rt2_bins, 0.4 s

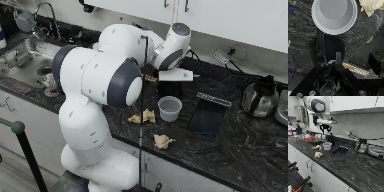R 541 16 208, 24 23 -94, -52 85 8, 53. Camera -344 -322 986, 65 33 -68, 46 -89 0

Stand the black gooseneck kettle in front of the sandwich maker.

0 147 118 119 129 118 138 103
